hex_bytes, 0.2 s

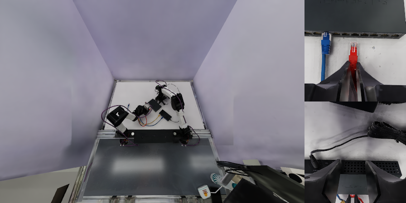R 72 933 552, 0 100 0, 68 0 -73, 36. L -51 935 442, 64 46 61, 69 -2 -72, 10. Camera 954, -1 86 52, 100 1 0

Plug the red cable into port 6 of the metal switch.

8008008008008008009977FF8017FE800800800FFF
